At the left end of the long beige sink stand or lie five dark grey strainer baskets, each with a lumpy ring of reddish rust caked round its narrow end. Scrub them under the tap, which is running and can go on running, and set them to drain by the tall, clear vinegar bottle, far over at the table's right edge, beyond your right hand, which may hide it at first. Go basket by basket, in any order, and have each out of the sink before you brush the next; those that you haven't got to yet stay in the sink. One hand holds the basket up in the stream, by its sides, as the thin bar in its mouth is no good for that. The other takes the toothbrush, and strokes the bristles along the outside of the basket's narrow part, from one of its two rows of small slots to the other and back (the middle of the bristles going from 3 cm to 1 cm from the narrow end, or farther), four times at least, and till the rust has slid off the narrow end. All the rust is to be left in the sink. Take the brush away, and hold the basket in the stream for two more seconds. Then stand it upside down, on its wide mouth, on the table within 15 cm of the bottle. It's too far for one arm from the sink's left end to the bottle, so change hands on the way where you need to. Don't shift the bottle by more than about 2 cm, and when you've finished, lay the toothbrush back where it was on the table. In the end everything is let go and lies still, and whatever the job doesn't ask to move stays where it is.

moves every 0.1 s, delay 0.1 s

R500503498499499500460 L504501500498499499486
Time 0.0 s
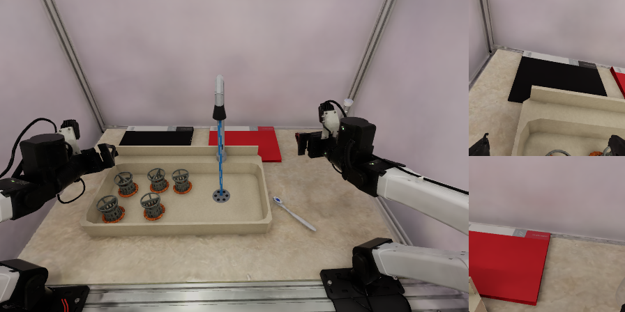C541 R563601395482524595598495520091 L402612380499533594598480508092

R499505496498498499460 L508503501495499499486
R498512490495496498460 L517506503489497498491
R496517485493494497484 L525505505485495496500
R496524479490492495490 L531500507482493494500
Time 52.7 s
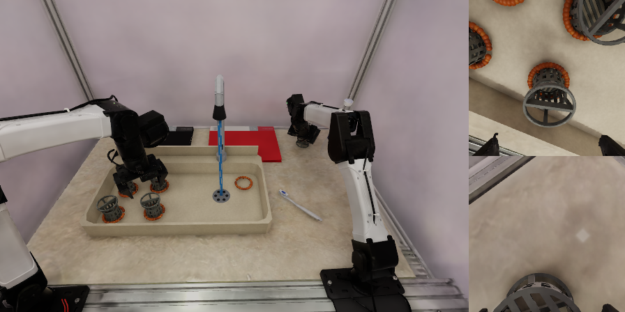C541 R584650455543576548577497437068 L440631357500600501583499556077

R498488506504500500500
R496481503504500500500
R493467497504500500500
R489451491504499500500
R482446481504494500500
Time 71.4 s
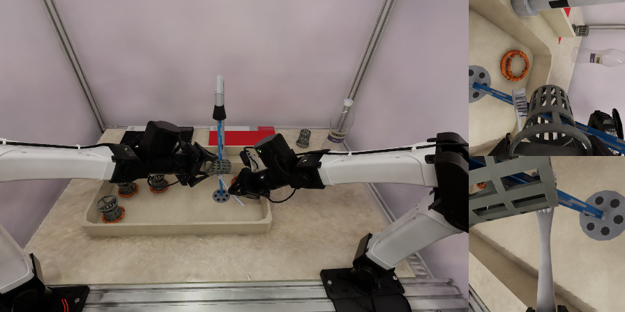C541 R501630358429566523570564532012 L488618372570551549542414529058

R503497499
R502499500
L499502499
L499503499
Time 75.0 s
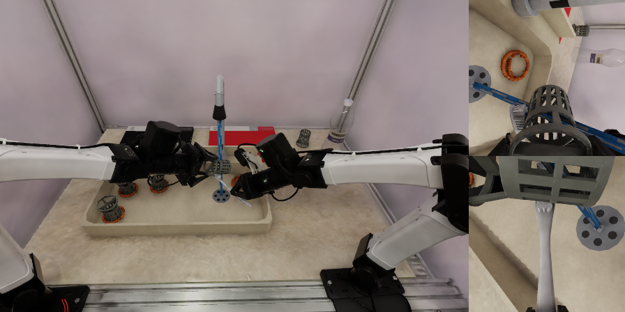C541 R503630357430567523566551555012 L488618372570552549542414530058

R497495502478522511490
R497494502487514508490
R497495502510493499490
R497495502529476492490
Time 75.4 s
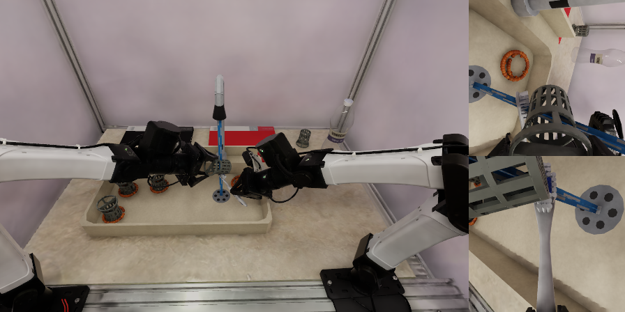C541 R503629357430567523571564529012 L488618372570552549542414530058

R497495502536469490490
R497495503537469490490
R497495503527478493490
R496495502518486496490
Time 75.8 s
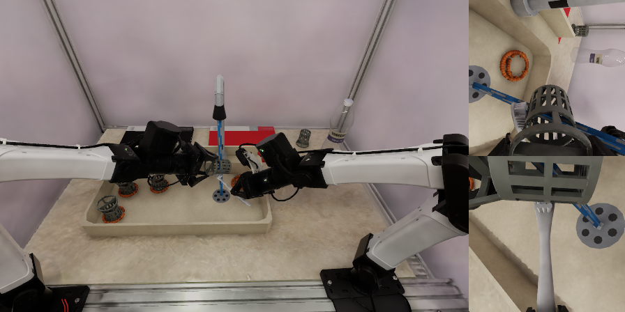C541 R503629357430567523565548559012 L488618373570551549542414529058

R496495502494507505490
R496495502474525512490
R496495502468531515490
R496495502468531514490
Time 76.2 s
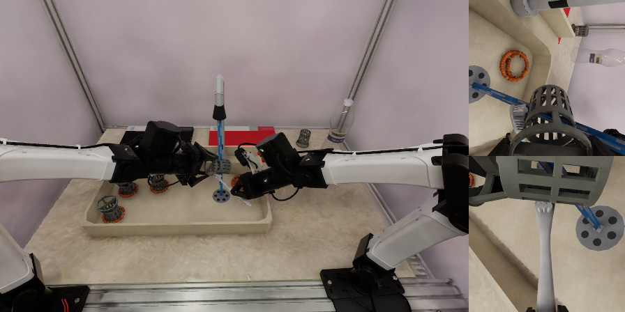C541 R503629357430567523567551555012 L488618373570551549542414529058

R496495502478522511490
R497494502487514508490
R497494502510493499490
R497495502530475492490
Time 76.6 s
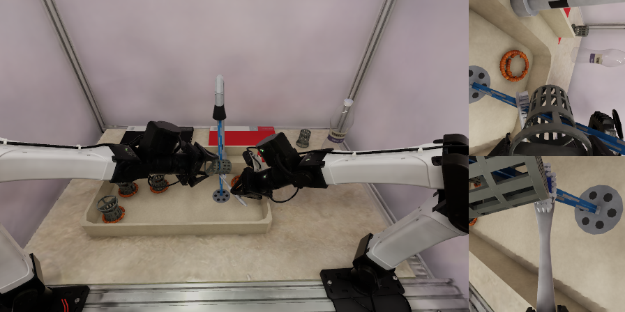C541 R503629357430567523571564529012 L488618373570551549542414529058

R497495502537469489490
R496494503537469490490
R496494502527478494490
R496494502518486497490
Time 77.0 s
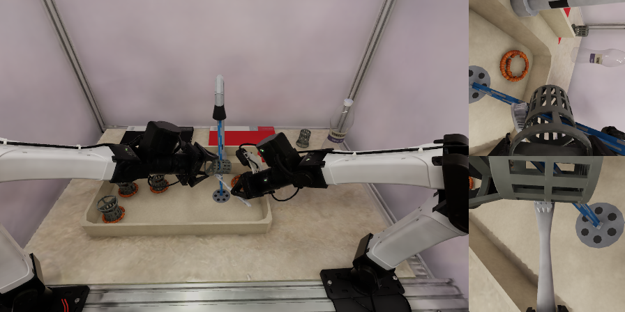C541 R503629357430568523565547559012 L488618373570551549542414529058

R496494502511492499490
R496494502507496501490
R496494502505497501490
R496494502504498502490
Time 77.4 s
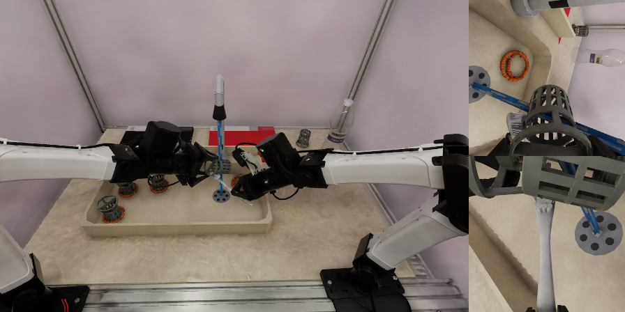C541 R503629357430568523561540568012 L488618373570551549542414529058

R496494502504499502490
R496495502503499502490
R496495502502500502490
R496495502
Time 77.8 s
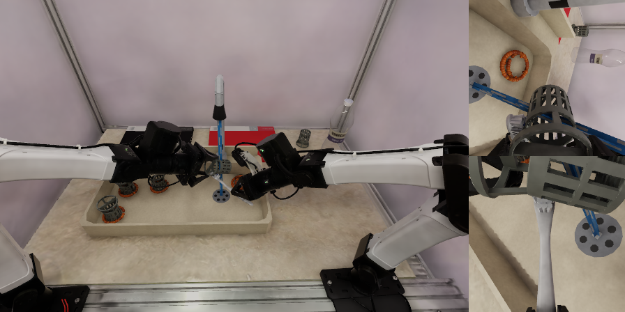C541 R503629357430567523560539570012 L488618373570551549542414529058

R497495502
R497496502
R498497502
R498497502
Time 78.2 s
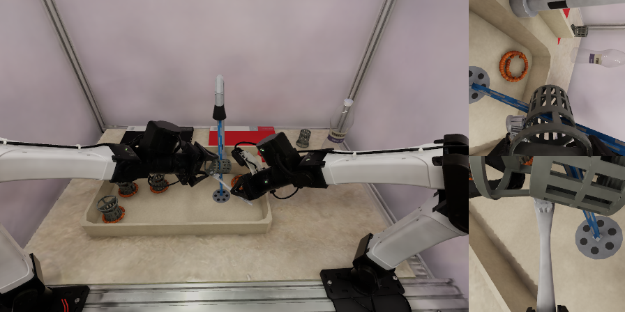C541 R503629357429567523560538570012 L488618373570551549542414529058

R499497502
R499498502
R499498502
R499498501
R499498501
R499498501 L499501499
R499498501
R499498501
R499498501
R499498501
R499498501
R499499501484515506490
R499498501468529512490
R500499501463533514490 L499501499
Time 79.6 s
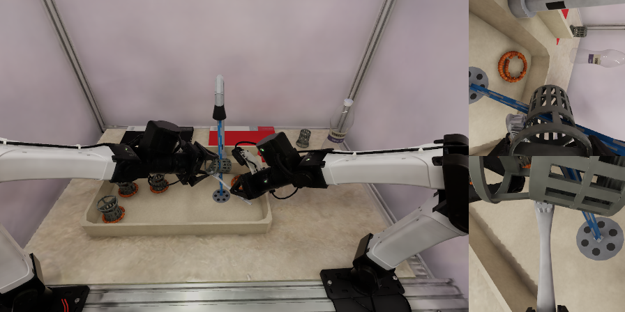C541 R502628357429566524562544565012 L488617373570551550542414529058

R501500502464532513490 L499501498
R502501502475522508490 L499502498
R503501502484514505490 L498503499
R503502502508494496490 L498503499
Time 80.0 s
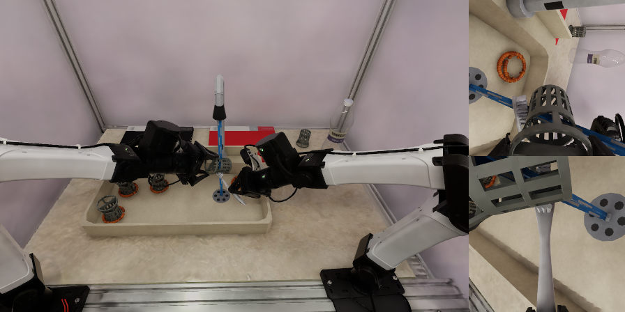C541 R501628357428565524569565532012 L488617373571550550541414529058

R504503501527476488490 L498502499
R504503501535470485490 L499502498
R504503501535470485490 L499504499
R504503501525478489490 L499505499
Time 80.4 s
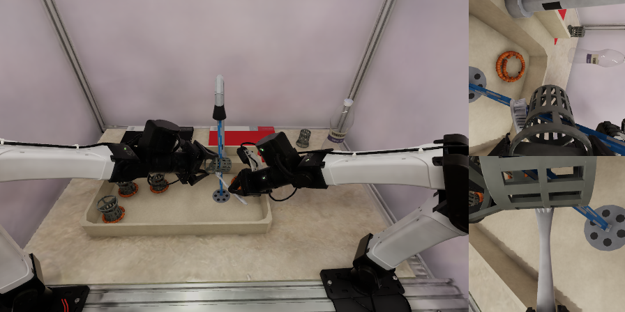C541 R501627357428565524566554552012 L488616373571550550541413528058

R504503500515486492490 L499506500
R503502500492506501490 L500505499
R503502499472523509490 L500505500
R503502499465529511490 L500505500
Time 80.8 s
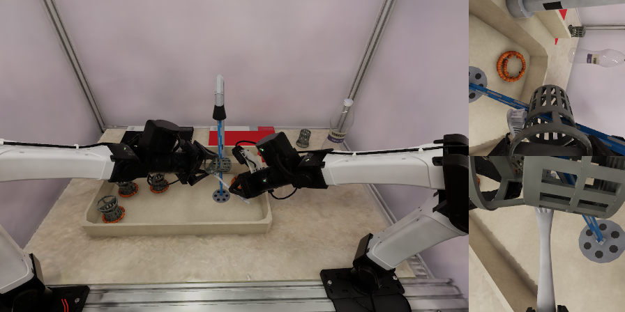C541 R502628358428565525563546563012 L488616373571550550541414529058

R503502500465529511490 L500504500
R504502501475521507490 L500504500
R504502501484513504490 L500504500
R504502501507493495490 L500504500
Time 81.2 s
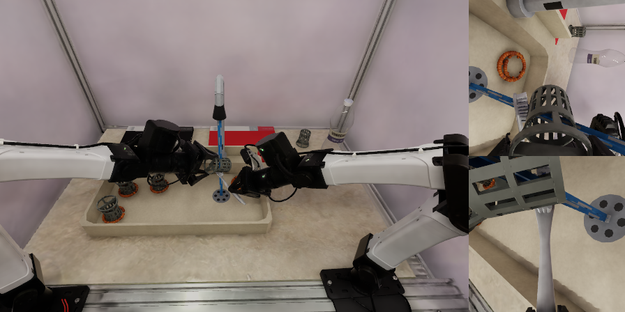C541 R501627357428565524569565532012 L488617373571551550542414529058

R504502501527476488490 L500503500
R504502501534470485490 L500503500
R504502501535469486490 L500503501
R503501501525478490490 L500503500
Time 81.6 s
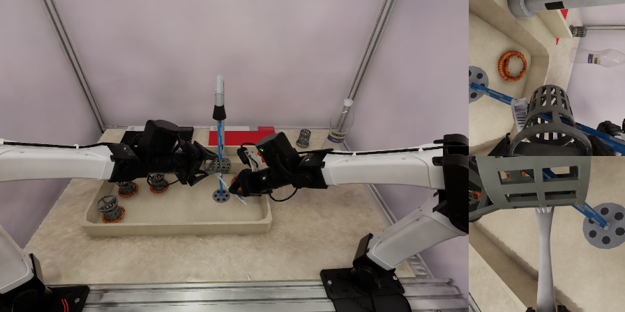C541 R502628357428565524566554552012 L488617373570551550542414529058

R503501501516486493490 L500503500
R506503496509492496490 L500503500
R509505490506495497490 L500502500
R520509481504496497490
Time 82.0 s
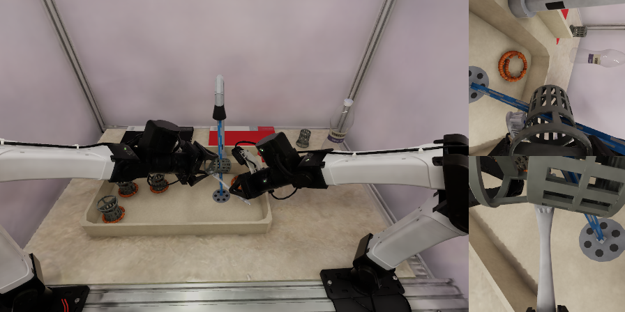C541 R502628357428565524561542567012 L488617373571551549542414529058

R530513473504497496490
R541511479505499494490
R548508490506500491490
R545510498505501489490
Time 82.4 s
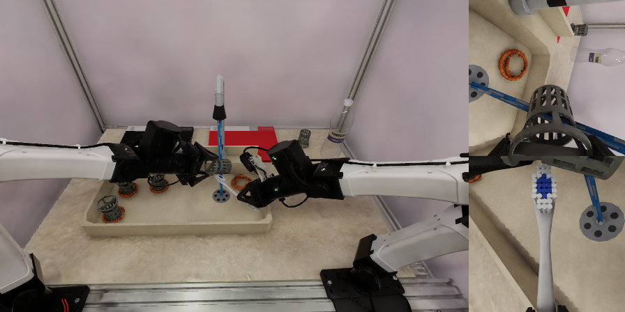C541 R509627351427563526559539571012 L488618373570552549542414530058

R550519503503502485490 L502495500
R555535498498500479490 L506483503504501495490
R558546494494499475490 L508475505506501493490
R561551492493498474490 L508474505506501493490
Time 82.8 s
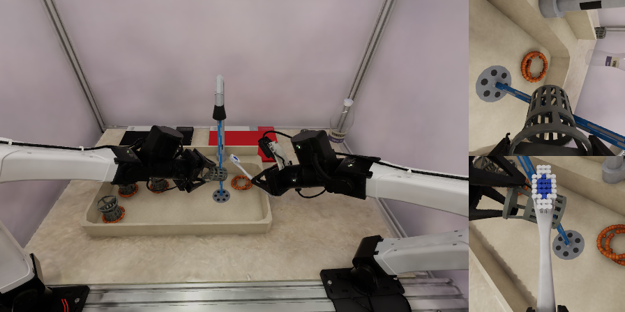C541 R519617359428556541564530571012 L486624371566558547547419534058

R560553488492496475490 L508475505506501493490
R557554485490495476490 L507476505506501493490
R555557483489494477490 L506478504505500494490
R552558481488493478490 L504482503504500496490
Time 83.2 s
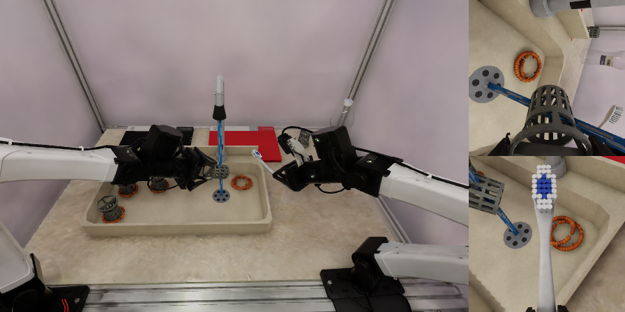C541 R535618365439561551572516568012 L487622372568555548545417532058

R549559480488493480490 L502486502503500497490
R546561479487493481490 L501489501
R543562478487492483490 L500495500
R537560477487492485490 L500500500
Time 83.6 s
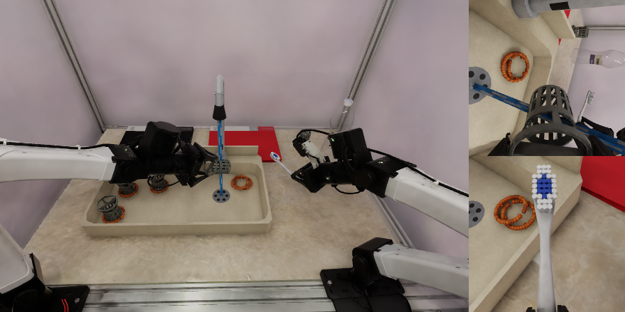C541 R550624370451566557576502564012 L488618373570551550542414529058

R529566475486491488490 L500502500
R519570473486491491490 L500503500
R512567473486491494490 L500503500
R504563474486491497490 L499504500
